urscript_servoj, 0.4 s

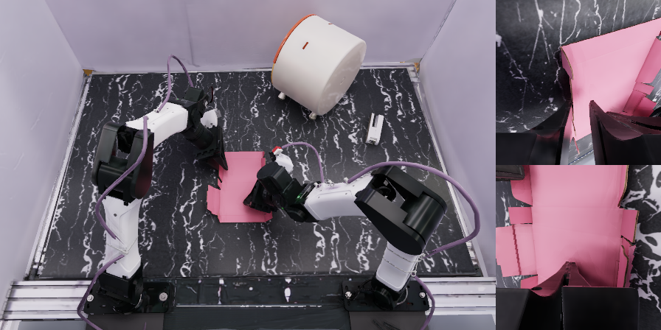R joints 50 101 42 14 6 59, 256 20 18, 54 48 -69, 1 -82 -57, 0. L joints -18 124 90 -45 26 -21, 362 97 27, 4 -47 -88, 0 -88 47, 20. Camera -183 21 946, 51 0 -86, -1 -100 0
servoj([0.8803, 1.7600, 0.7390, 0.2487, 0.1065, 1.0254]) # right
rq_move(255) # right
servoj([-0.3177, 2.1643, 1.5636, -0.7832, 0.4457, -0.3698]) # left
rq_move(199) # left

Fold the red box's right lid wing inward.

servoj([0.8809, 1.7622, 0.7411, 0.2147, 0.1209, 1.0237]) # right
servoj([-0.4055, 2.2247, 1.7071, -0.9492, 0.1590, -0.4381]) # left
rq_move(201) # left
